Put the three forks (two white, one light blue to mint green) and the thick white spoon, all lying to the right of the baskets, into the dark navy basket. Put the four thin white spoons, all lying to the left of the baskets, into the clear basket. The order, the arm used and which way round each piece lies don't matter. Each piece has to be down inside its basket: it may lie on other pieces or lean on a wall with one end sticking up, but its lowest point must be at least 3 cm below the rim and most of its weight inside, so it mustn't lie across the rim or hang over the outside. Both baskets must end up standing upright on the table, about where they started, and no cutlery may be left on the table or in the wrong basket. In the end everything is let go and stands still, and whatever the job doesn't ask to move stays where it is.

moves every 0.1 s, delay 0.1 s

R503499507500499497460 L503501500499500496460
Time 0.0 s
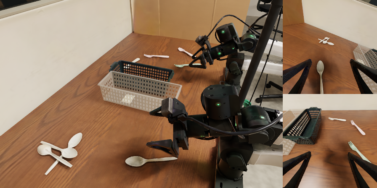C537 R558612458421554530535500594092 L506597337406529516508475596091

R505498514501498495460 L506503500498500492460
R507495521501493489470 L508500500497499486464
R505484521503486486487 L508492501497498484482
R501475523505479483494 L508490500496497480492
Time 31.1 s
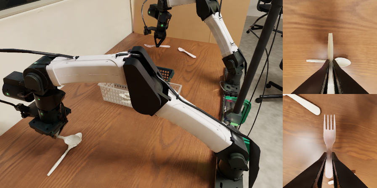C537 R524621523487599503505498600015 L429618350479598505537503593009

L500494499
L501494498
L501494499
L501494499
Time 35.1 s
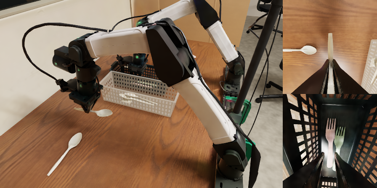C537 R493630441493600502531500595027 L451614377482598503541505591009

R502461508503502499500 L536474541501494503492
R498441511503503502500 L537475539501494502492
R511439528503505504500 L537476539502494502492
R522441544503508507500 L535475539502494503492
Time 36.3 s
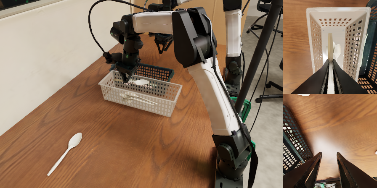C537 R531609485497600506565497576038 L482612417479598506538503592009

R556492562504513502500 L504542496497497499492
R556493561504512502500 L504537496497497499492
R556493560504511502500 L503527497497498499492
R556492559503509502500 L503522498498498499492
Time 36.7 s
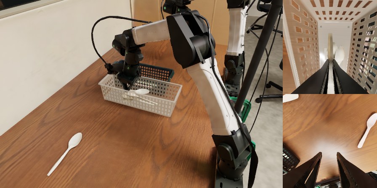C537 R547609504498600509578496563038 L482622416480598505537503593009

R554495558503507502500 L503516499
R549498559503505503500 L504512498
R535509550502501502500 L503509498
R524519539 L503509498
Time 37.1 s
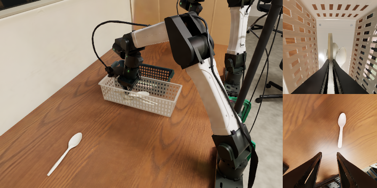C537 R568610525498599512586496550038 L482625416480598504537503593009

R510523523501496501500 L503508499
R502523513501496502500 L503508498
R500516503499497501500 L503507499
R501513497497498500500 L502505499
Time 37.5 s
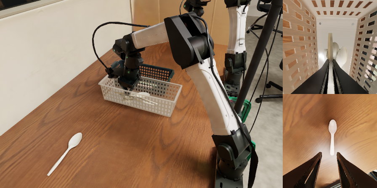C537 R570616531496599514585496552038 L483627415481598503536504593009

R501508499 L501502500
R501506499
R501505500
R501505500
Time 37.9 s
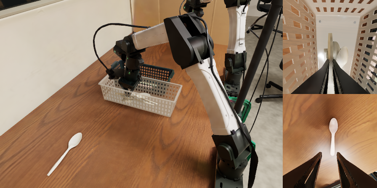C537 R570617531496599514585496553038 L483627415481598503535504593009

R501505500
R501503500
hold
hold
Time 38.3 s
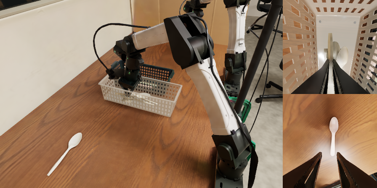C537 R571618531496599512585497553038 L483627415481598503535505593009

hold
R500513508 L500500500500500500514
R501525515 L500500500500500500513
R502539516 L500491500500500500510
R502545514 L500482500
